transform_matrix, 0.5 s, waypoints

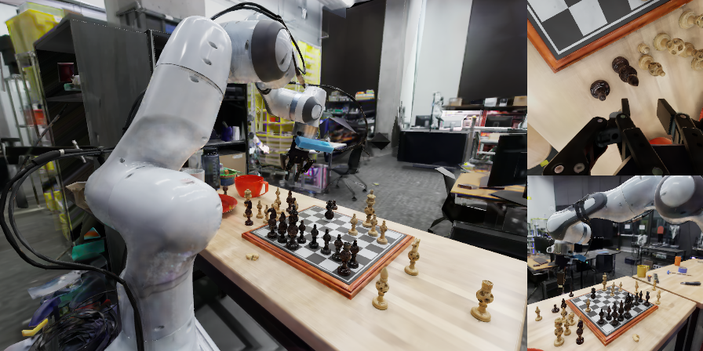R 612 265 134, -14 19 -97, -89 41 21, 33. Camera -109 -381 387, 65 72 -24, 75 -67 0
matrix: -0.435 -0.889 -0.145 0.612 -0.894 0.408 0.186 0.265 -0.106 0.210 -0.972 0.134; gripper: 0.033

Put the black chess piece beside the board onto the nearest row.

matrix: -0.700 -0.714 0.006 0.603 -0.714 0.700 -0.002 0.260 -0.003 -0.006 -1.000 0.111; gripper: 0.032
